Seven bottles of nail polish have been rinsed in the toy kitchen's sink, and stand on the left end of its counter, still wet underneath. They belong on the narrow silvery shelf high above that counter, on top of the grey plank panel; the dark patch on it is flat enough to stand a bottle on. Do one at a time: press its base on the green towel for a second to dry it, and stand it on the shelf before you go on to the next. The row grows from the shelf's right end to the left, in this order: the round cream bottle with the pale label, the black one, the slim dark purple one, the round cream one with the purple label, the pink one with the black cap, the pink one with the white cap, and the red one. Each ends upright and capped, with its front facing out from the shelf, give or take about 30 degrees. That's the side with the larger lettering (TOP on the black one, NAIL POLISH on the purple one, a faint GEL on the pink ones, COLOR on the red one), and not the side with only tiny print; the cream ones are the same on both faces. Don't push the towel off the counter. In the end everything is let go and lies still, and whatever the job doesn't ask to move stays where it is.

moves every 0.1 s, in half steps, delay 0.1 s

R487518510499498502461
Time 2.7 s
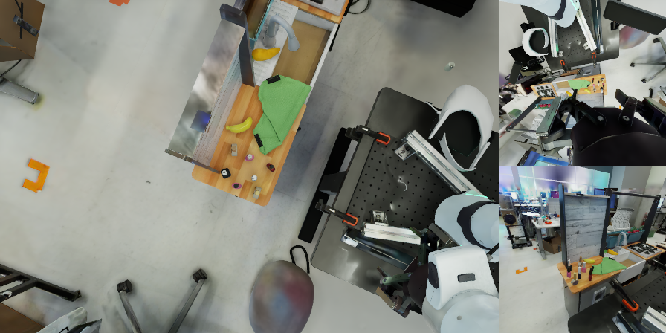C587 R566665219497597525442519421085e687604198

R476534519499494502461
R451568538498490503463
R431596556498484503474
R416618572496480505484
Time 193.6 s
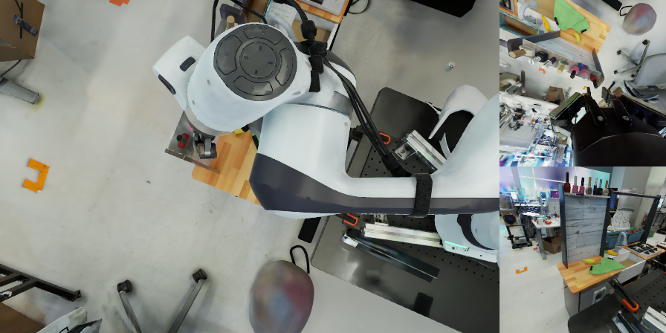C587 R475660275472596501505502400029e611602249

hold
hold
hold
hold
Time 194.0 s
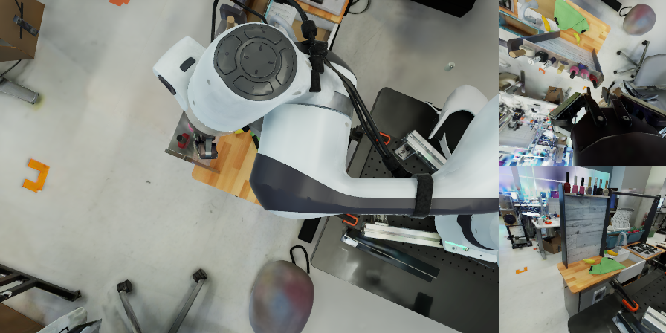C587 R475660275472596501505502400029e611602249

hold
hold
hold
hold
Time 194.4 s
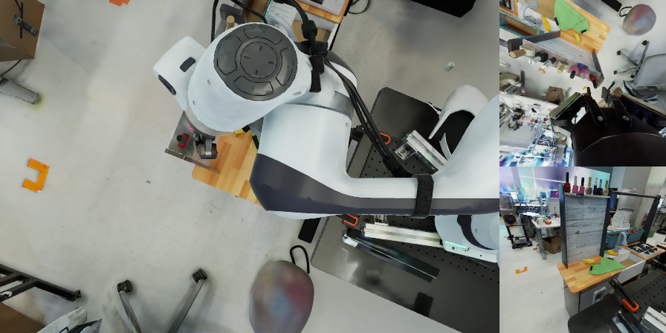C587 R475660275472596501505502400029e611602249

hold
hold
hold
hold
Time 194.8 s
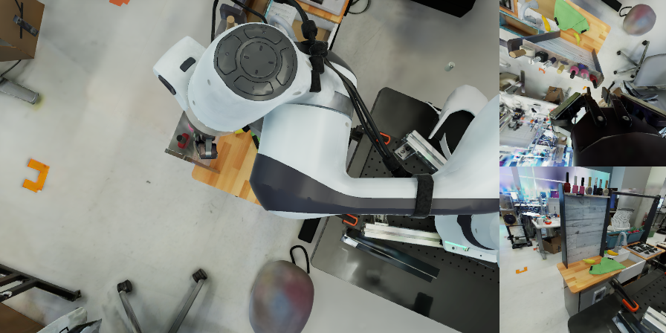C587 R475660275472596501505502400029e611602249

done
